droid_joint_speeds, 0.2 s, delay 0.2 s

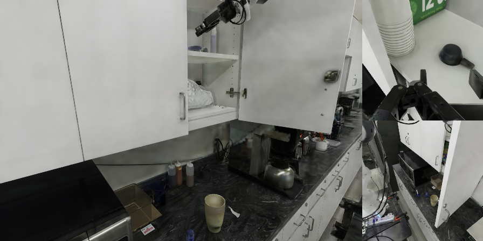R joints -24 13 9 -84 56 117 97, 744 -45 880, 58 63 -52, 73 -68 0, 62. Camera 147 513 685, 77 -59 -23, -61 -79 -2

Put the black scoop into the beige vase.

[0.06, 0.24, -0.05, 0.35, -0.02, -0.12, 0.07, 0.31]
